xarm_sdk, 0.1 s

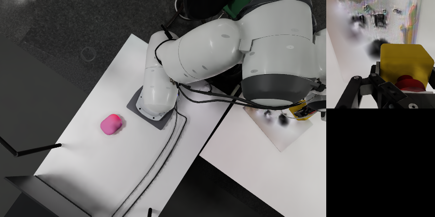R 576 266 101, 19 -6 -98, 37 93 1, 71. Camera 89 -130 954, -4 6 -100, 83 56 0
arm.set_servo_cartesian([575.6, 266.3, 100.9, 179.3, 11.5, 157.9])
arm.set_gripper_position(690)

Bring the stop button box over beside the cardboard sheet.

arm.set_servo_cartesian([600.3, 308.5, 78.8, 180.1, 9.9, 163.3])
arm.set_gripper_position(296)
